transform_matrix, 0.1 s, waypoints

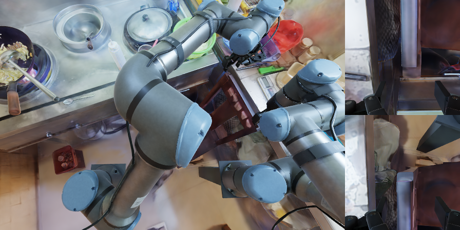R 246 -397 145, -14 -5 -99, -34 94 0, 65. L 526 -307 143, 0 0 -100, -34 94 0, 65. Camera 68 12 765, 32 -2 -95, -3 -100 2
right matrix: -0.932 -0.335 -0.135 0.246 -0.331 0.942 -0.051 -0.397 0.144 -0.003 -0.990 0.145; gripper: 0.065
left matrix: -0.942 -0.336 -0.002 0.526 -0.336 0.942 0.001 -0.307 0.002 0.002 -1.000 0.143; gripper: 0.065

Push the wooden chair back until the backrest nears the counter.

right matrix: -0.933 -0.334 -0.132 0.247 -0.330 0.943 -0.051 -0.397 0.141 -0.004 -0.990 0.158; gripper: 0.064
left matrix: -0.941 -0.337 0.001 0.527 -0.337 0.941 0.000 -0.306 0.000 -0.001 -1.000 0.158; gripper: 0.064
